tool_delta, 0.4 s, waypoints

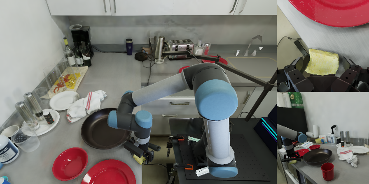R 5 782 418, -7 99 -9, -83 -1 56, 85. Camera 801, 0 62 78, 100 0 0

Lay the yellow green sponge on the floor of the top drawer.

R499500501500500500496
